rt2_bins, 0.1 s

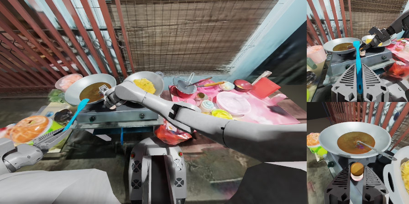R 477 365 79, 46 52 -72, 75 -66 0, 51. L 223 488 171, 83 -25 -50, -29 -96 0, 20. Base. Head 0 54. Camera 55 23 619, 60 -1 -80, -3 -100 -1

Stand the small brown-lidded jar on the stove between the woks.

0 125 129 127 128 129 129 156 128 128 128 128 128 128 222 128 128 128 128 128
